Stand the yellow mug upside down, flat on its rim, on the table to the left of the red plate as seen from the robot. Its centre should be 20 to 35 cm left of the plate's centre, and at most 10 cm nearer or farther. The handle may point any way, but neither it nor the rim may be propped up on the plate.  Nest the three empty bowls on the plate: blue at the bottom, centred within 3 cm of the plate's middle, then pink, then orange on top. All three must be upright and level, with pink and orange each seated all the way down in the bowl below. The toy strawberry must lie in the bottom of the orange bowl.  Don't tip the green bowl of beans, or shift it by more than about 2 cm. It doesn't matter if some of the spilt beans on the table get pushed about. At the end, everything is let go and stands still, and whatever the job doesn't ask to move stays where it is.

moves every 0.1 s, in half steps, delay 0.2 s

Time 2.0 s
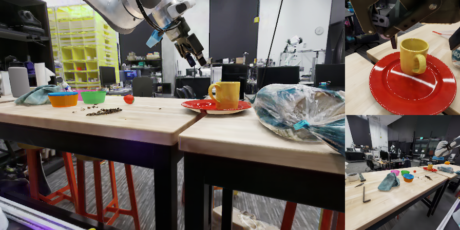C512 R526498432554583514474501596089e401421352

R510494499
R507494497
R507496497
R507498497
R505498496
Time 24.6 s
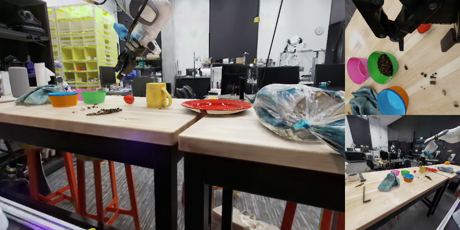C512 R439504469438577512459455579062e408426369

R405514506528432466476
R405514506528432466485
R406512507526432464495
R406512507526430464500
R412510509527432467500
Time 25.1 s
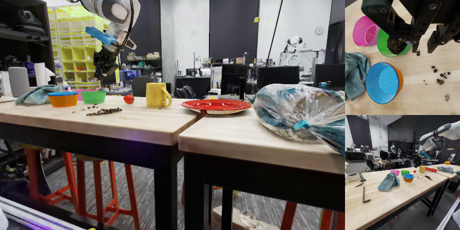C512 R418506472453588502421457544024e399423365

R417510510525436469500
R438508507522448474500
R457506503516460479500
R483502501509476487500
R502500501506488492500
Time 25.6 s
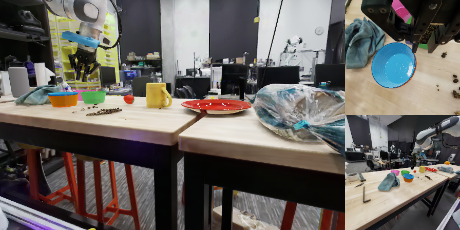C512 R399508475470596501405470502025e391421360

R512498503502494497500
R514498504
R514498504
R514496504
R511496505
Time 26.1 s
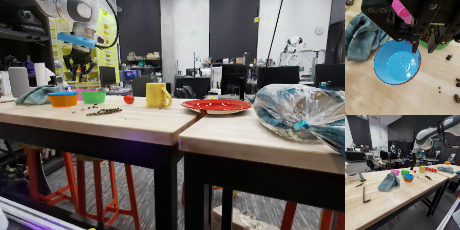C512 R397509474474597501404474494025e389421358

R508496506
R504496505
R501496506
R499498504
R499500504
